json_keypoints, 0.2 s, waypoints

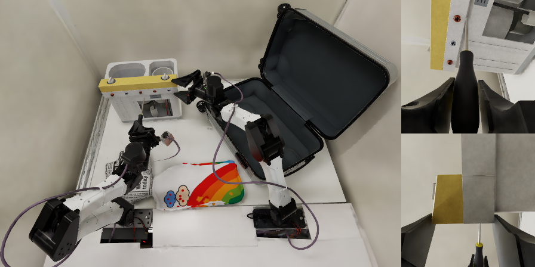R 500 109 251, 57 82 -3, -3 -2 -100, 70. L 319 251 221, 100 0 -4, -3 -26 -97, 27. Camera -174 -17 949, 53 2 -85, 1 -100 -2
{"right": {"points": [431.2, 11.1, 255.1, 501.4, 110.3, 295.9, 498.6, 108.4, 205.9]}, "left": {"points": [198.7, 250.4, 225.3, 317.8, 244.9, 198.3, 319.4, 257.0, 243.3]}}

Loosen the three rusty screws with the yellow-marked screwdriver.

{"right": {"points": [431.4, 10.9, 253.5, 500.6, 109.5, 275.5, 499.4, 109.1, 226.4]}, "left": {"points": [204.1, 252.2, 230.3, 324.0, 255.7, 220.0, 323.9, 259.9, 239.6]}}
